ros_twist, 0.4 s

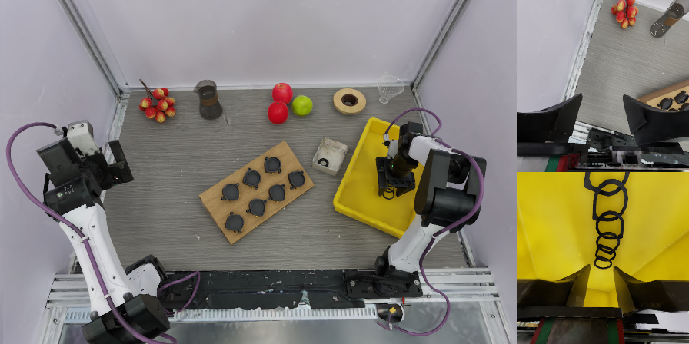R 281 -384 22, 11 -2 -99, -4 -100 1, 50. L 235 406 253, 75 19 -63, 29 -96 5, 84. Camera -173 15 951, 50 1 -87, -1 -100 -2

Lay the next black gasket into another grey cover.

right_twist: {linear: {x: 0.000, y: 0.000, z: -0.001}, angular: {x: 0.00, y: 0.00, z: 0.00}}
right_gripper: {position: 0.050}
left_twist: {linear: {x: 0.000, y: 0.000, z: 0.000}, angular: {x: 0.00, y: 0.00, z: 0.00}}
left_gripper: {position: 0.084}
